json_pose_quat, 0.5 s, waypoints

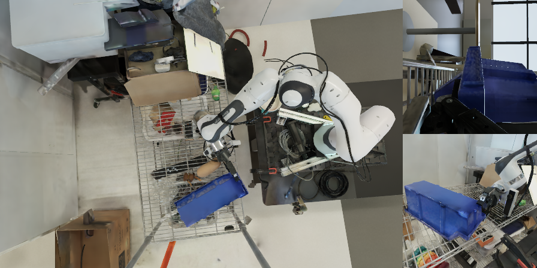R 465 174 100, -45 89 -9, -3 9 100, 79. Camera 633 78 1524, 0 -9 -100, -100 4 0
{"arm": {"position": [0.465, 0.174, 0.100], "rotation": [0.160, 0.168, -0.719, -0.655], "gripper": 0.079}}

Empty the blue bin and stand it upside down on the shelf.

{"arm": {"position": [0.453, 0.195, 0.095], "rotation": [0.145, 0.153, -0.727, -0.654], "gripper": 0.088}}
